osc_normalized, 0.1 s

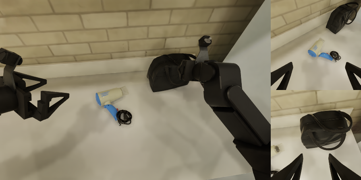R 694 -308 246, 79 9 -61, 2 -99 -12, 49. L 572 131 299, 69 -48 -54, -57 -82 0, 99. Base. Camera 340 -91 569, 63 -4 -78, -5 -100 0

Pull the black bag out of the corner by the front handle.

[0.004, -0.116, 0.013, 0.013, 0.001, -0.015, 0.01, 0.000, 0.000, 0.000, 0.000, 0.000, 0.000, -0.98, 0.000, 0.000, 0.000]
